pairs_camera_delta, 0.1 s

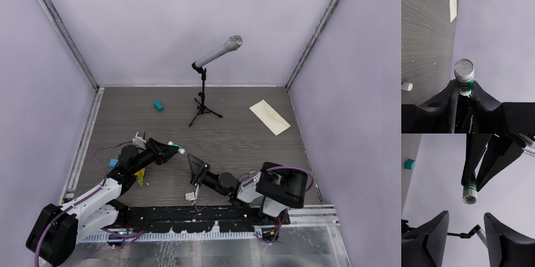R -43 101 849, -87 -45 21, -13 -21 -97, 45. L -106 63 858, 71 -47 52, 16 -61 -77, 19. Camera 951, 2 -51 -86

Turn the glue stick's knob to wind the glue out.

R: position x=-21 y=-14 z=+3 rotation rx=-0.2 ry=+0.1 rz=+0.0 grip=-1 | L: grip=-19
